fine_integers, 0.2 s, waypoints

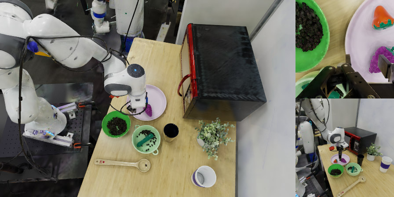R 469 38 98, -3 -1 -100, 67 74 -2, 50. Camera 491 -404 1056, 4 46 -89, 100 -7 1
46916,3766,9809,-11307,-29097,298,4973

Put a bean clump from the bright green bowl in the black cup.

43857,2316,10006,-7306,-30522,32,5009
